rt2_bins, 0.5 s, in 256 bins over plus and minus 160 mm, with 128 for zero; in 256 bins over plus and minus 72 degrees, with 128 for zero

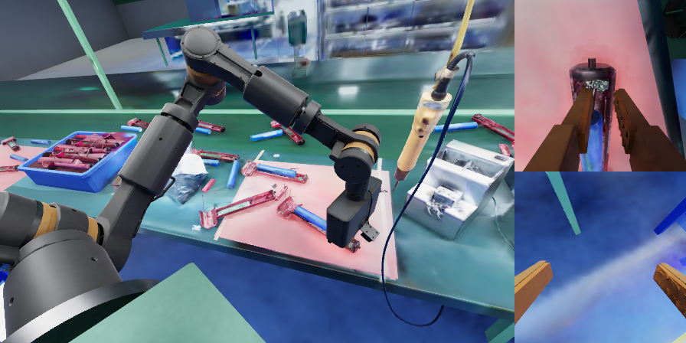R 571 -438 -231, 66 -3 -75, -4 -100 1, 72. L 477 190 41, 0 1 -100, -100 1 0, 15. Base. Head 46 42. Camera 127 39 554, 49 62 -61, 70 -70 -15

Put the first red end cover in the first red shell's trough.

0 128 128 128 128 128 128 0 143 192 155 128 128 186 147 128 128 128 128 128
